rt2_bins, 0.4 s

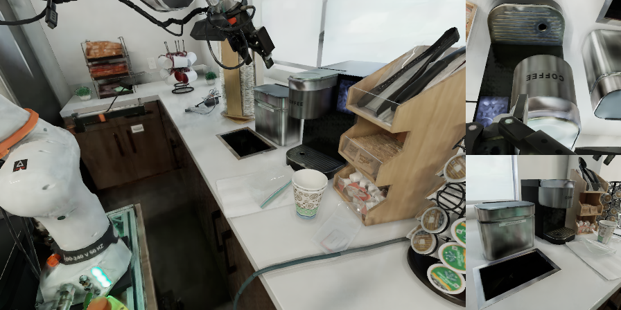R 537 65 381, 51 9 -86, -15 99 2, 88. Camera 199 -516 487, 32 80 -50, 91 -41 -9

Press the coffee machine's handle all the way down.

0 124 128 129 128 130 128 1
